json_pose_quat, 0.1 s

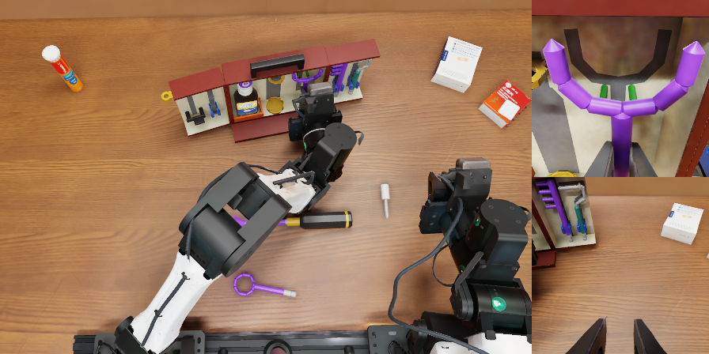R 264 -260 199, 88 2 -48, 2 -100 0, 20. L 489 -57 104, 98 14 -15, 14 -99 0, 10. Camera 31 36 919, 32 -1 -95, -3 -100 0
{"right": {"position": [0.264, -0.260, 0.199], "rotation": [0.006, -0.860, -0.007, -0.510], "gripper": 0.020}, "left": {"position": [0.489, -0.057, 0.104], "rotation": [0.046, -0.757, -0.056, -0.649], "gripper": 0.010}}

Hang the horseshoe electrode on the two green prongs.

{"right": {"position": [0.264, -0.259, 0.199], "rotation": [0.006, -0.860, -0.008, -0.510]}, "left": {"position": [0.490, -0.055, 0.105], "rotation": [0.047, -0.756, -0.057, -0.651], "gripper": 0.000}}
